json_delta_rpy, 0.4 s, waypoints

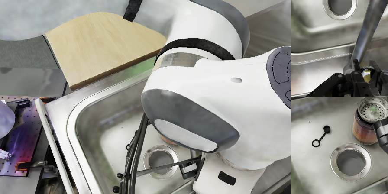R 669 -192 118, -2 4 -100, 94 34 -1, 20. Camera 550 -322 610, -2 53 -85, 100 5 0

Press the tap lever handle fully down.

{"arm": {"position": {"x": -0.8, "y": -0.5, "z": 4.8}, "rotation": {"roll": -1.0, "pitch": -0.3, "yaw": 0.0}, "grip": 0.34}}
